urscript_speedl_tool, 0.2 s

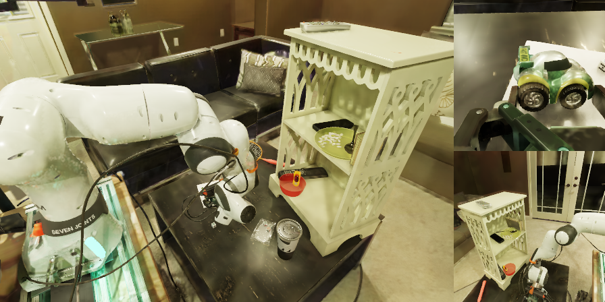R -98 866 842, -44 48 76, 86 -2 52, 76. Camera 895, -2 58 81, 100 4 0

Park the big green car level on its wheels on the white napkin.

speedl(in_tool([0.000, -0.002, 0.000, 0.00, 0.00, 0.00]), a=5)
rq_move(146)
